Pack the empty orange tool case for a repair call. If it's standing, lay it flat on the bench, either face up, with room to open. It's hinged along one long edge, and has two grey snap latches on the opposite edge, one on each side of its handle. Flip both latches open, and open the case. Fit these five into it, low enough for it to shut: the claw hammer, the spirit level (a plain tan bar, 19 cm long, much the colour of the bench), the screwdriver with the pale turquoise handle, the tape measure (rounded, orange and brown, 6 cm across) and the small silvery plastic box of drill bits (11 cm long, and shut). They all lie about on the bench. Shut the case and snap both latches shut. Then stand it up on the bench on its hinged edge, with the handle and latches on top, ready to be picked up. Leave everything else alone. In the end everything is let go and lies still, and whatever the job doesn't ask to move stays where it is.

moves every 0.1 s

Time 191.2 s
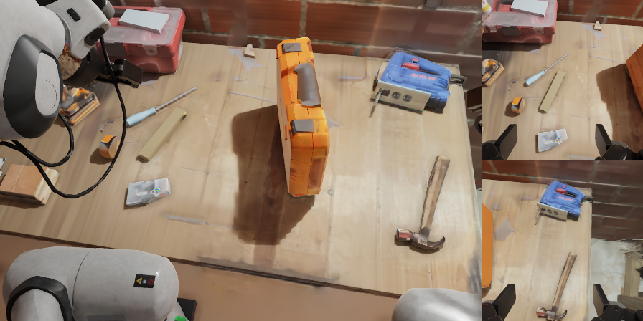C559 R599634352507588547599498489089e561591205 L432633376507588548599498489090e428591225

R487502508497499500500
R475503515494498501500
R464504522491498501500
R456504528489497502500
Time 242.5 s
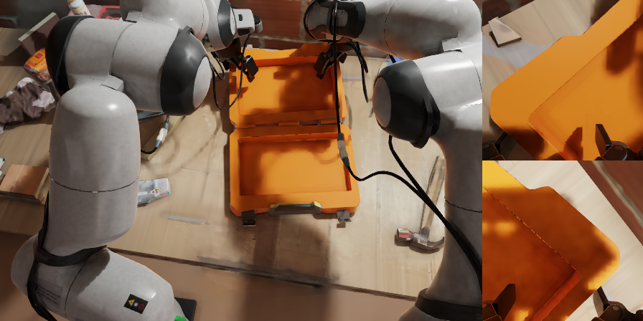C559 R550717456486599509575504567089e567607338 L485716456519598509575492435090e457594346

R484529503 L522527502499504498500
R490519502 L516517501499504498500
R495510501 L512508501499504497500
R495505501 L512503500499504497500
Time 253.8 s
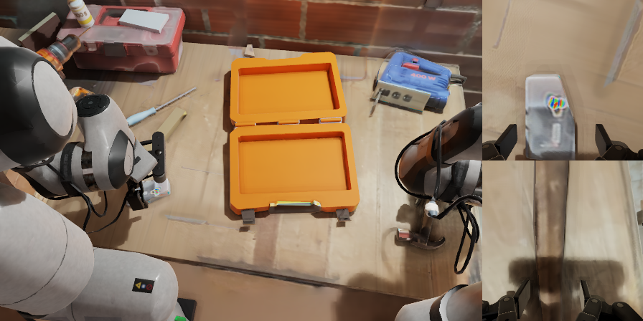C559 R601729351501600498590498457061e580567291 L422725365500600499513499401090e430564301

R499500503 L494512506
R498499502 L495510505
R498499501 L495510505
R498499501502499501460 L495510504500502500460
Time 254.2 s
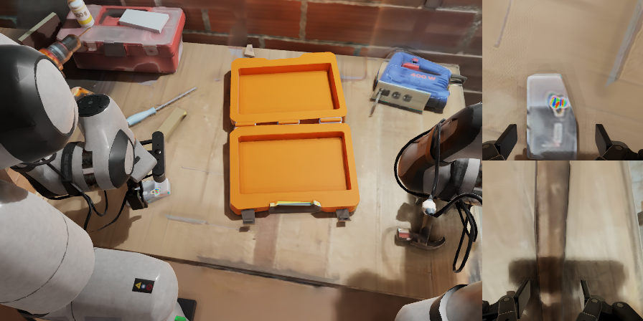C559 R601729351500600498590499457060e579567292 L421725366500600500513500401089e431565302

R498500500502499501460 L495510504500502500460
R499500499501499501460 L495511502499502500460
R500500498501500500460 L496510501499501501460
R500500500 L500500500500500500500
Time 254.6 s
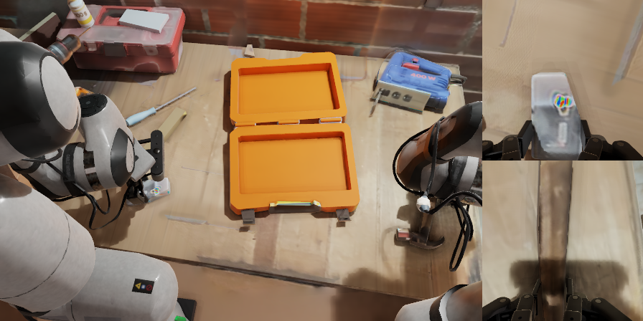C559 R600729352500600500591500458029e579567292 L421725368500600501512501401059e431565304

L500500500
hold
R500500500500500500514 L500500500500500500514
R500500498500500500470 L498505499499500500460
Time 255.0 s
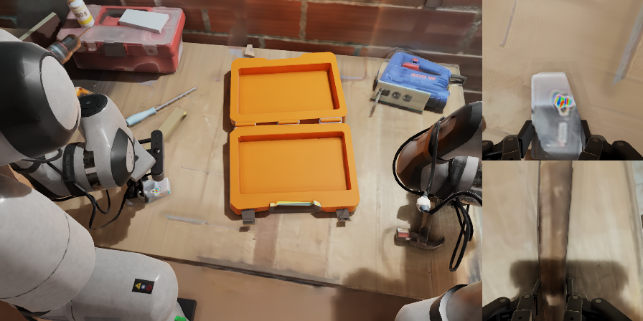C559 R600729352500600500591500458032e579567292 L421725368500600501512501401062e431565304

R501499496500500500470 L497509497498501501460
R501491496500500500464 L497500497498501501460
R501482496500501500470 L498490497498501501460
R501459500500504500470 L503467497498501501460
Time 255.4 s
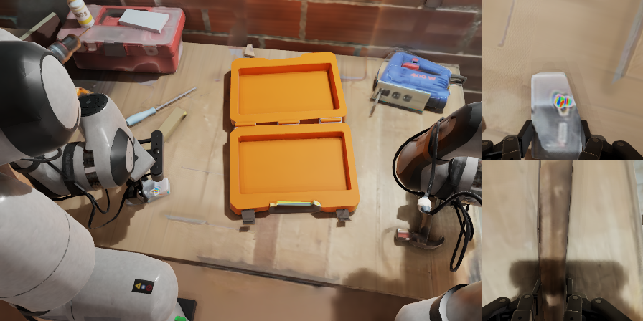C559 R600728352500600499591500458029e579567290 L420725368500600500510500401059e431565302

R501436504500508500470 L508444498499501501460
R501429515501514500490 L522438500
R503429524503518500490 L533439500503500499490
R505445528503522499490 L543455497503501499490
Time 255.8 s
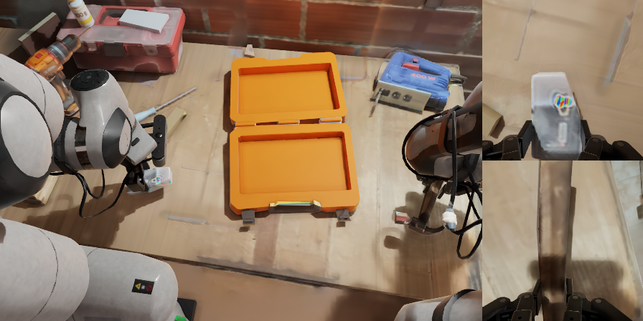C559 R599715356498600498585501447029e579564279 L426712370500600498508498400059e429563289

R506462528502525499490 L548472495
R506477531500527498490 L551486493501501501490
R506485534499528499490 L552494493
R506489538499529499490 L551496493
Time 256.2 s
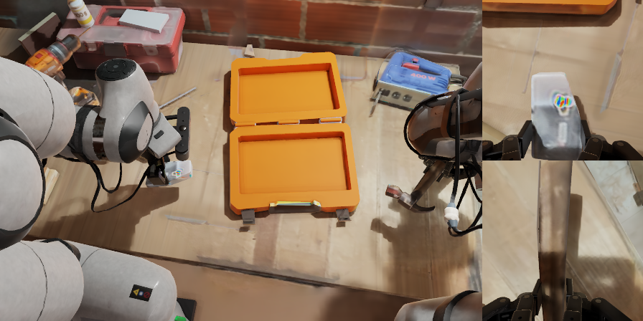C559 R598708364499600501569502428029e579564277 L441708371500600500504500400059e430563283

R507492541499529499490 L549496494500499500490
R507494543498530499490 L548496496500499500490
R507494543498530500490 L547496499500500500490
R506493544498530500490 L547496502
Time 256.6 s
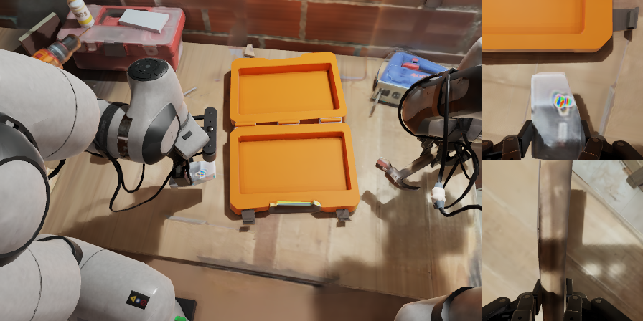C559 R599708374499600501546501411029e578565285 L455707370501600501502501400059e431563284

R506492544499529500490 L548497504499499501490
R505491544499529500490 L548499505499499501490
R504491543499529500490 L549500505498499502490
R503497534499522500490 L549501504498499502490
